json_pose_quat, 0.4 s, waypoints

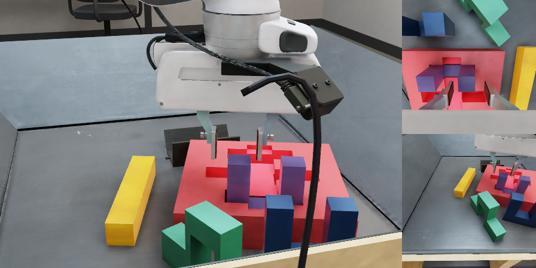R 623 -173 118, 0 0 -100, -95 33 0, 51. Camera 430 -727 390, 23 89 -39, 97 -25 0
{"arm": {"position": [0.623, -0.173, 0.118], "rotation": [0.001, 0.580, -0.814, -0.002], "gripper": 0.051}}

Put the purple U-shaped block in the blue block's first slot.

{"arm": {"position": [0.627, -0.174, 0.086], "rotation": [0.000, 0.580, -0.815, -0.002], "gripper": 0.052}}
